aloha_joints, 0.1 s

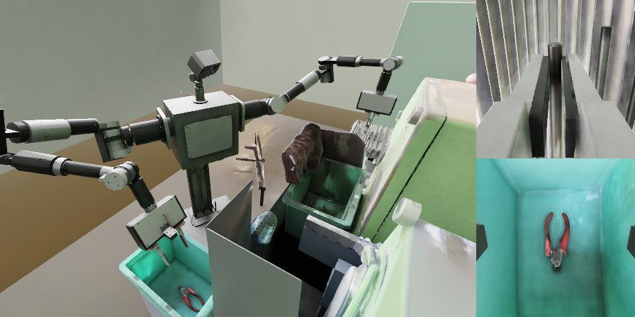R joints 30 47 -24 -108 92 58 40, 569 -290 280, 43 21 -88, 43 -90 0, 69. L joints -115 21 111 -87 72 -97 72, 403 761 407, -1 0 -100, 88 47 -1, 5. Torso joints 528. Base. Head 24 39. Camera 1040 -320 930, -73 38 -56, 47 89 0
[-2.016, 0.366, 1.936, -1.511, 1.250, -1.700, 1.263, 0.06, 0.524, 0.826, -0.411, -1.884, 1.602, 1.018, 0.701, 0.85, 0.528, 0.000, 0.000, 0.000, 0.419, 0.680]

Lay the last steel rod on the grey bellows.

[-2.060, 0.346, 1.995, -1.522, 1.273, -1.675, 1.264, 0.00, 0.524, 0.826, -0.411, -1.884, 1.602, 1.018, 0.701, 0.85, 0.528, 0.000, 0.000, 0.000, 0.419, 0.680]
